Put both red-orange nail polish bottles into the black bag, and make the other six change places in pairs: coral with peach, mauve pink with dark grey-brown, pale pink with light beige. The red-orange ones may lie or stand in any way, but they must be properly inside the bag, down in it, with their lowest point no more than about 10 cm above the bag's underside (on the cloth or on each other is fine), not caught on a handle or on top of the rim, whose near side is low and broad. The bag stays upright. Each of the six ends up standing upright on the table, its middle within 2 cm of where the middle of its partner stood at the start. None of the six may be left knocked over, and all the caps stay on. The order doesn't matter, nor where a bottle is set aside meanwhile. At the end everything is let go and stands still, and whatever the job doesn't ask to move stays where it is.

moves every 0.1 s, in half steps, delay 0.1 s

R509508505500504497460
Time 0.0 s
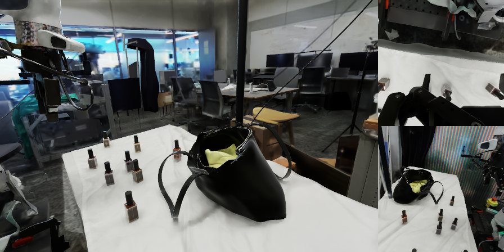C518 R405531370486599494428495569087e339444283

R519514511502506494460
R539530525504516485463
R559544536508524478474
R572556539510532469484
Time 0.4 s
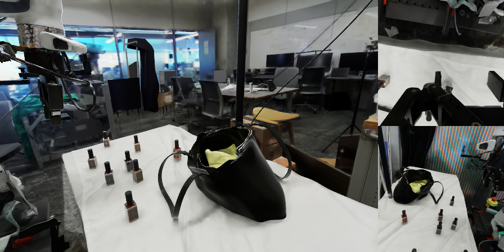C518 R408533372489599496430495572058e340444284

R577560538508536465494
R577560536509538461500
R576558534509540461500
R574556533511540459500
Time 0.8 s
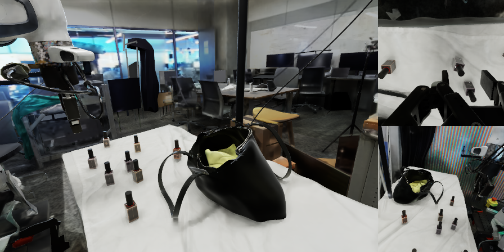C518 R418541379505600503443500582047e340442289

R572554532511540459500
R572554532512540461500
R571554533512540461500
R573556535512540461500
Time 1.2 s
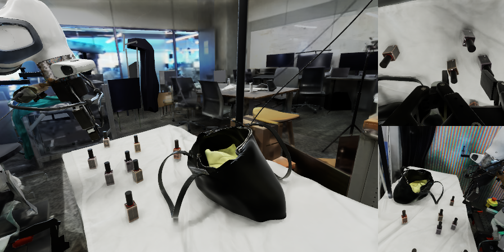C518 R428549384525596507461504592047e339441298

R574560536514540462500
R569560536513538466500
R558558533512532473500
R551550529509526479500
